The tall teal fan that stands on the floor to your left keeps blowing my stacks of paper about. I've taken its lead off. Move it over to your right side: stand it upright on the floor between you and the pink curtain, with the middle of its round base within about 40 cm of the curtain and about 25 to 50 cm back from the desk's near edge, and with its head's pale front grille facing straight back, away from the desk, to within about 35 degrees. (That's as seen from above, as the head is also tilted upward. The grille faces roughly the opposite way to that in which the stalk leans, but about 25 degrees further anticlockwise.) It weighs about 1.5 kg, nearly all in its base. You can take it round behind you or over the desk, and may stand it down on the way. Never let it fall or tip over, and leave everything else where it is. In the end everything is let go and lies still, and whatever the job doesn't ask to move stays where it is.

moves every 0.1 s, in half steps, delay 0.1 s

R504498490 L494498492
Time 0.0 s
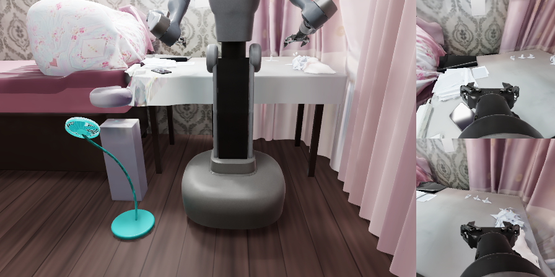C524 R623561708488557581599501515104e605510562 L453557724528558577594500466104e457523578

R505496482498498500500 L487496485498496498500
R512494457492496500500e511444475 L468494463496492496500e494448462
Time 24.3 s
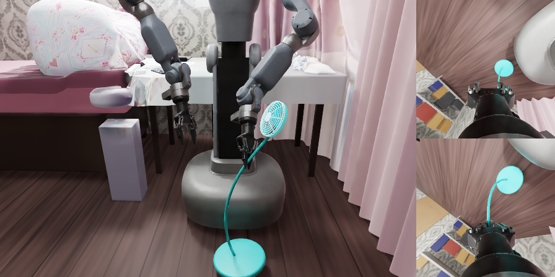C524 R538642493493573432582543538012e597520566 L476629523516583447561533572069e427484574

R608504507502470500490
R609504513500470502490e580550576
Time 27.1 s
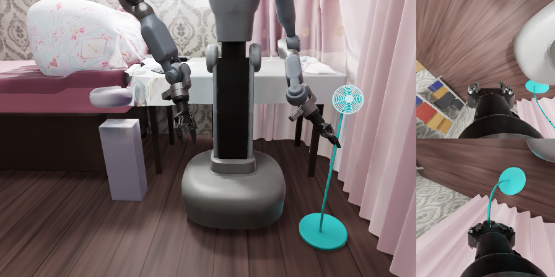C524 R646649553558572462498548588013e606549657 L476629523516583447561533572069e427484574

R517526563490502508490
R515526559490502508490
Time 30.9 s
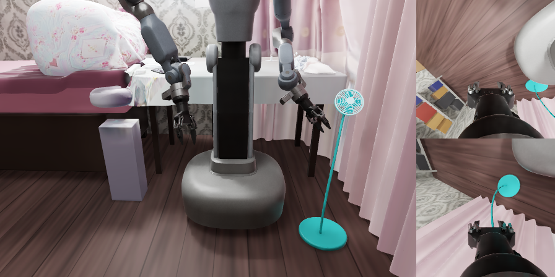C524 R636637572554571455496556583069e603539682 L476629523516583447561533572069e427484574

hold
hold
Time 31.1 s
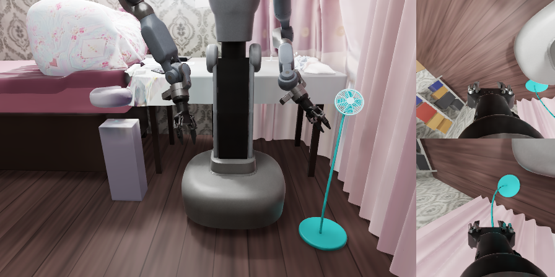C524 R636637572554571455496556583069e603539682 L476629523516583447561533572069e427484574

hold
hold
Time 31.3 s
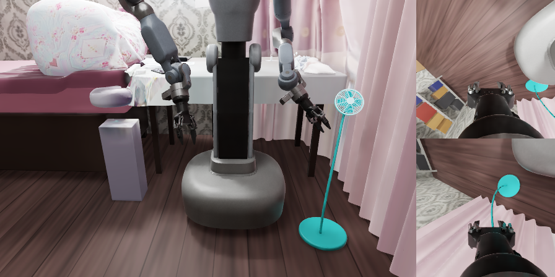C524 R636637572554571455496556583069e603539682 L476629523516583447561533572069e427484574

hold
hold
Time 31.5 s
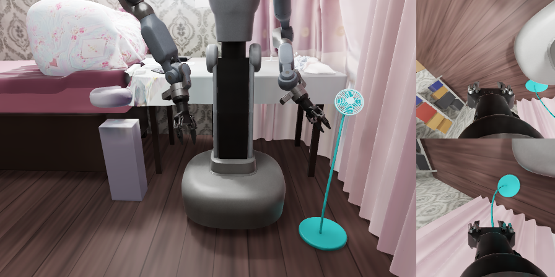C524 R636637572554571455496556583069e603539682 L476629523516583447561533572069e427484574

done
